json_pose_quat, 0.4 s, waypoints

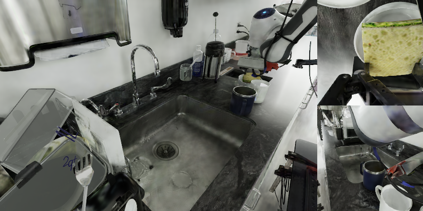R 443 -464 72, 2 -47 -88, 100 5 0, 68. Camera 310 518 441, 53 -66 -53, -80 -60 -4
{"arm": {"position": [0.443, -0.464, 0.072], "rotation": [0.175, 0.669, 0.702, -0.169], "gripper": 0.068}}

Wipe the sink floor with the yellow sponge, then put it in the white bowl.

{"arm": {"position": [0.449, -0.471, 0.068], "rotation": [0.178, 0.670, 0.699, -0.177], "gripper": 0.088}}
